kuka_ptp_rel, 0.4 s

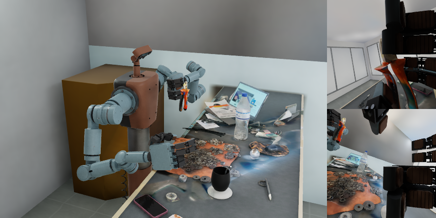R joints 96 -69 92 107 -36 -13 -45, 422 -480 254, 20 98 0, -97 20 15, 70, tips -74 -65 114, -91 -146 119, -68 -159 116, -14 -82 61, 5 -92 52. L joints -152 -101 -65 100 82 84 119, 312 -89 331, 86 -51 2, -50 -84 22, 39, tips -71 78 104, -78 129 113, -54 139 112, -12 83 61, 8 92 54. Torso joints 261. Base. Head -6 49. Camera 770 -1669 850, -32 88 -34, 94 34 0

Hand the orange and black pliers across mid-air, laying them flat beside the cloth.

R: PTP_REL {A1 4.32, A2 -0.12, A3 -5.51, A4 -3.60, A5 -2.06, A6 5.73, A7 5.54}
R: GRIP(71.9)
L: GRIP(12.0)
SET_base({forward 0.0, left 0.0, turn_left -0.06})
